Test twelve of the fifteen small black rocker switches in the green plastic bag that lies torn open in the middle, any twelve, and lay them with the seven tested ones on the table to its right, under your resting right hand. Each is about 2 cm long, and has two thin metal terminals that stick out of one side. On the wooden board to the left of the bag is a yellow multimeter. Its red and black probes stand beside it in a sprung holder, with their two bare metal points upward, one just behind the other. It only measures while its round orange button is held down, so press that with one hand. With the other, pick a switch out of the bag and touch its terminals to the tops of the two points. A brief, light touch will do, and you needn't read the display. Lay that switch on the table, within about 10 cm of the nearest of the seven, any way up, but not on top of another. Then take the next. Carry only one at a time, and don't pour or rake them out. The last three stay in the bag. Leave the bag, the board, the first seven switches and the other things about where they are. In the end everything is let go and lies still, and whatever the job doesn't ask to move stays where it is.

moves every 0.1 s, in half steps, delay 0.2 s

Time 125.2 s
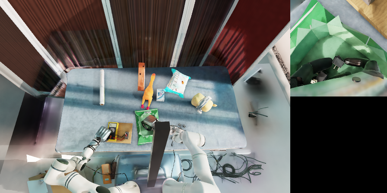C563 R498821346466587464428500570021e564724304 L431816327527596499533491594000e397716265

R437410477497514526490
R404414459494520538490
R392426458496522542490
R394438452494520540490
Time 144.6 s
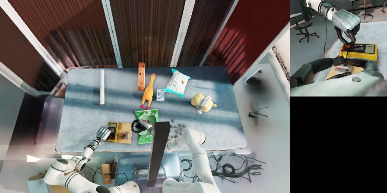C563 R475795335408519466470520593020e562720305 L431816327527596499533492594000e397716265

R468488490469530522490
R470492490475524519490
R478496495483516513490
R482498493490510507490
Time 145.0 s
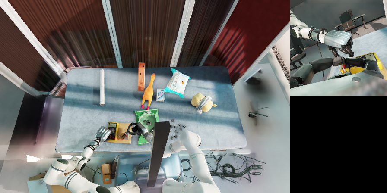C563 R468792333401497488488540591020e558725303 L431816327527596499533492594000e397716265

R492498498496506504490
R494496500
R498498500
hold
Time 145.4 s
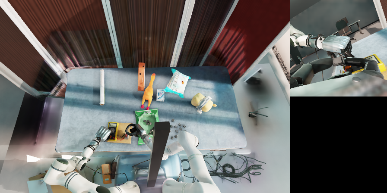C563 R466792332400492495492545589020e556727302 L431816327527596499533492594000e397716265

R496508500504498500490
R496518502508496498490
R500522500
R500520498
R500516498
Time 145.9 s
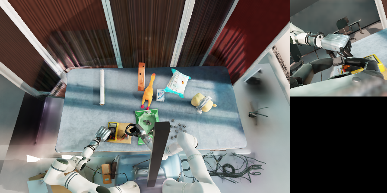C563 R465794332400493493491542590020e555729302 L431816327527596499533492594000e397716265

R500512498
R500506500
hold
hold
